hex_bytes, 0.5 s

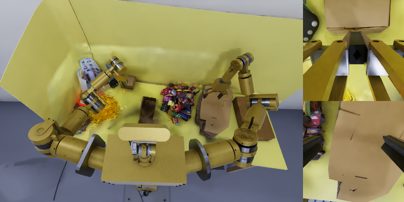R 445 1033 605, -3 100 5, 100 3 -2, 91. L -205 1131 776, 4 98 19, 98 0 -20, 0. Camera 1198, 1 87 49, 100 -1 0

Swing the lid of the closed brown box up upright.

80080080080080080000080E7FC838800800800FFF
